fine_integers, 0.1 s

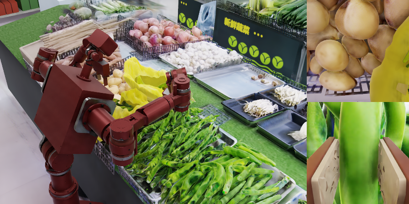R 571 -51 139, 39 10 -91, 28 -96 1, 21. L 339 406 186, 2 -1 -100, -2 -100 1, 74. Camera -503 -1267 1295, 49 67 -56, 81 -59 0
57123,-5053,13896,-30009,-4317,-6363,2075,33899,40579,18578,31277,-274,315,7400

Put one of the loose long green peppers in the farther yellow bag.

54465,-5353,18292,-29903,-4306,-5788,361,33903,40579,18584,31280,-285,317,7400
